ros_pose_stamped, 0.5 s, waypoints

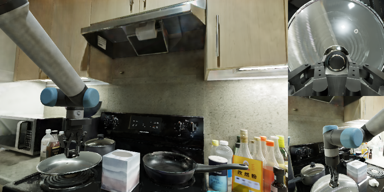R 475 90 103, 0 0 -100, -87 49 0, 36. Camera -123 -373 320, 98 21 8, 20 -98 3
pose: {position: {x: 0.4748, y: 0.0899, z: 0.1033}, orientation: {x: 0.503, y: -0.864, z: 0.000, w: 0.000}}
gripper: {position: 0.0364}

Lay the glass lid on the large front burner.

pose: {position: {x: 0.4676, y: 0.0906, z: 0.0555}, orientation: {x: 0.503, y: -0.865, z: -0.001, w: 0.002}}
gripper: {position: 0.0003}
